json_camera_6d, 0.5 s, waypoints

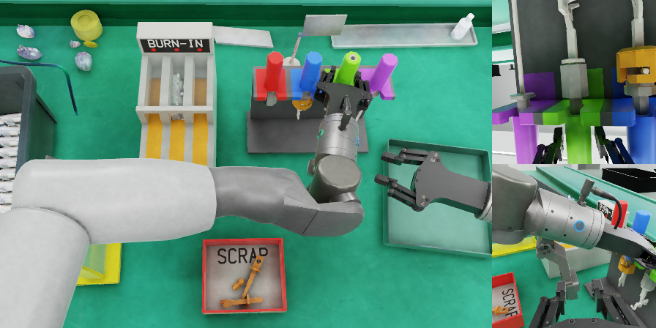R 211 7 635, -92 -31 23, 36 -89 28, 30. L 169 -151 724, 22 -71 67, -97 -23 7, 36. Camera 838, 2 -38 -93
{"right": {"position": [0.211, 0.007, 0.635], "rotation": [-0.120, -0.339, -0.933, 0.364, -0.889, 0.276], "gripper": 0.030}, "left": {"position": [0.169, -0.151, 0.724], "rotation": [-0.105, 0.665, 0.739, -0.970, -0.233, 0.072], "gripper": 0.036}}

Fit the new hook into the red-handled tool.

{"right": {"position": [0.211, 0.007, 0.635], "rotation": [-0.120, -0.338, -0.933, 0.365, -0.889, 0.275], "gripper": 0.030}, "left": {"position": [0.157, -0.112, 0.697], "rotation": [-0.099, 0.669, 0.736, -0.971, -0.228, 0.076], "gripper": 0.036}}
